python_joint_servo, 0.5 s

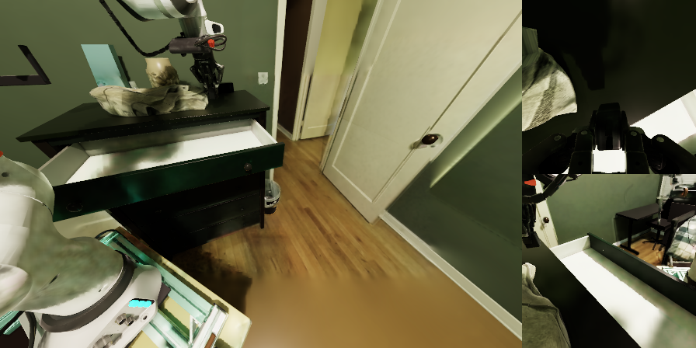R joints -18 3 32 -103 -3 117 -2, 609 141 485, 18 5 -98, 28 -96 1, 26. Camera 72 -355 610, 68 35 -64, 45 -89 -1
arm.servo_j([-0.310, 0.058, 0.551, -1.802, -0.049, 2.038, -0.032])
arm.gripper.move(0.026)

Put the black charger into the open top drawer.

arm.servo_j([-0.338, -0.188, 0.455, -2.078, 0.169, 2.099, -0.471])
arm.gripper.move(0.000)
